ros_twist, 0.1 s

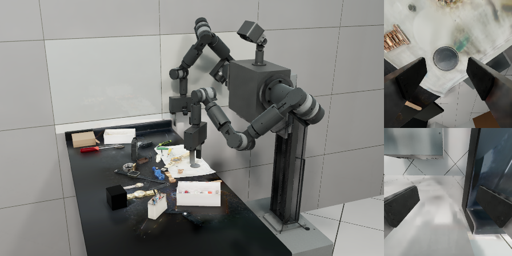R 251 -408 39, 3 0 -100, 100 2 3, 86. L 352 81 37, 0 -1 -100, -71 -70 0, 58. Camera 946 1680 811, -32 -88 -34, -94 34 0

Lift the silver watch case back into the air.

right_twist: {linear: {x: 0.000, y: 0.000, z: 0.000}, angular: {x: 0.00, y: 0.00, z: 0.00}}
right_gripper: {position: 0.086}
left_twist: {linear: {x: -0.004, y: 0.002, z: -0.016}, angular: {x: 0.00, y: 0.00, z: 0.00}}
left_gripper: {position: 0.058}
